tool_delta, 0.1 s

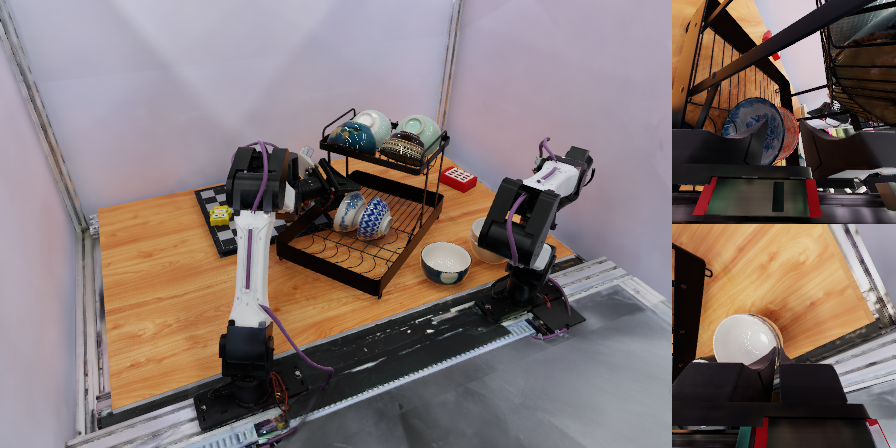R 444 690 933, -10 79 61, 96 23 -14, 5. L 38 649 1047, 81 11 58, 35 -88 -32, 51. Camera 775, 0 58 81, 100 0 0

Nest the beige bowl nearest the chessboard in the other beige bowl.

R500502500499499499495 L501500500500500500499
